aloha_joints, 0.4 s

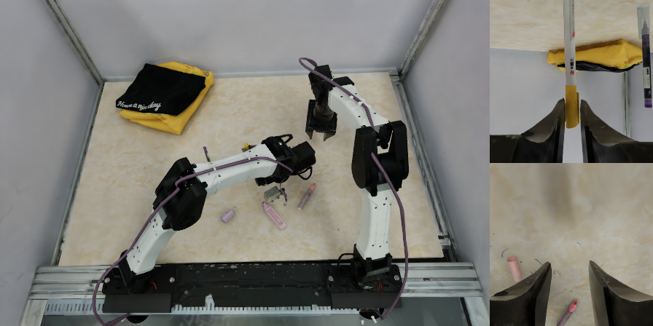R joints 11 121 100 -55 7 21, 429 -223 72, 26 -6 -96, -19 -98 1, 36. L joints -60 130 111 -74 -42 87, 339 -3 126, 57 35 -75, -52 86 1, 12. Camera -162 -26 962, 49 4 -87, 0 -100 -4
[-1.045, 2.273, 1.945, -1.292, -0.740, 1.521, 0.14, 0.198, 2.106, 1.747, -0.957, 0.121, 0.363, 0.41]

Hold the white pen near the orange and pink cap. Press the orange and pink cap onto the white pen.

[-1.044, 2.280, 1.927, -1.273, -0.740, 1.522, 0.00, 0.198, 2.106, 1.747, -0.957, 0.120, 0.363, 0.41]
